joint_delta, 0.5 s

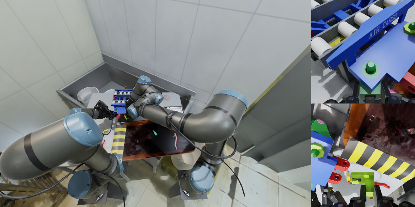R joints -44 -104 -103 -52 119 110, 414 122 203, -24 43 -87, -87 -49 0, 15. L joints -57 -89 -143 -25 47 72, 488 245 126, 51 -50 -70, -70 -71 0, 32. Camera -92 -51 951, 63 -4 -77, -4 -100 2

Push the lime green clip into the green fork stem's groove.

R513388645463499503485 L500500500500500500469
